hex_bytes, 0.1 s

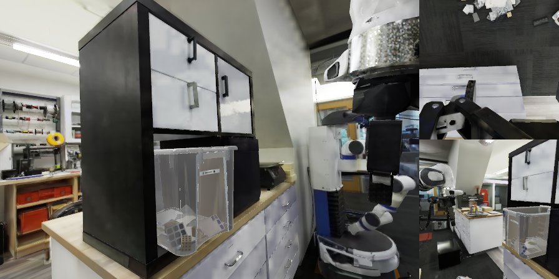R 239 79 270, -3 99 14, -67 9 -74, 88. Camera 337, 0 -4 100, 100 5 0

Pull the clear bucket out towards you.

76A7C87DB8047DB766000
